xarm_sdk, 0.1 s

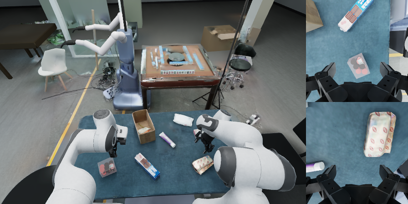R 434 -286 152, -18 30 -93, -90 -44 3, 85. L 332 256 323, 2 -1 -100, -100 -1 -2, 85. Camera -87 25 1148, 70 2 -72, 2 -100 -1
right.set_servo_cartesian([433.5, -285.9, 151.5, 178.0, 20.8, -64.5])
right.set_gripper_position(850)
left.set_servo_cartesian([331.8, 256.0, 322.9, -178.8, -0.5, -89.5])
left.set_gripper_position(849)

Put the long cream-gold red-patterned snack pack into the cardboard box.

right.set_servo_cartesian([423.2, -303.9, 146.7, 178.6, 22.2, -63.7])
